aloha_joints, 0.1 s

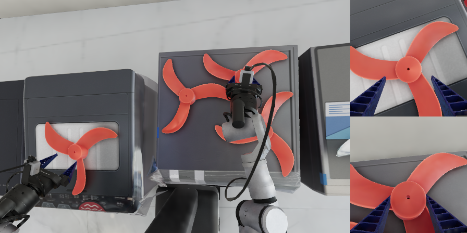R joints -56 -45 35 -58 -39 41 -60, 665 -342 35, 78 -6 -62, -8 -100 -1, 67. L joints -63 137 -67 -143 95 27 71, 324 332 200, 60 -16 -78, -30 -95 -4, 88. Camera 453 -238 894, 6 20 -98, 2 -98 -20
[-1.093, 2.394, -1.167, -2.492, 1.665, 0.469, 1.246, 0.85, -0.975, -0.781, 0.613, -1.005, -0.673, 0.711, -1.048, 0.64]

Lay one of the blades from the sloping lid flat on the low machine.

[-1.094, 2.394, -1.167, -2.492, 1.665, 0.469, 1.246, 0.86, -0.975, -0.781, 0.612, -1.005, -0.673, 0.711, -1.048, 0.86]
